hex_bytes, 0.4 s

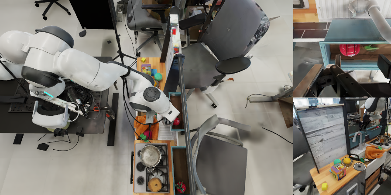R 150 877 257, 38 93 -1, 2 1 100, 66. Camera 1096, 0 92 40, 100 0 0

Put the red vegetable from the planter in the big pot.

7FD7FE80A800800800432
